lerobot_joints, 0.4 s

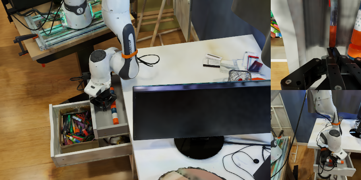R joints 13 51 -12 -122 81 175 -56, 486 -95 -116, 13 -6 -99, 31 95 -2, 7. Camera 1294 -366 1205, -51 28 -81, 48 88 0
{"j1.pos": 13.1, "j2.pos": 50.5, "j3.pos": -11.6, "j4.pos": -122.0, "j5.pos": 81.0, "j6.pos": 175.2, "j7.pos": -55.9, "grip.pos": 7}

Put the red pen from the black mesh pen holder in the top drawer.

{"j1.pos": 11.4, "j2.pos": 50.8, "j3.pos": -10.5, "j4.pos": -120.5, "j5.pos": 81.4, "j6.pos": 175.1, "j7.pos": -56.8, "grip.pos": 25}
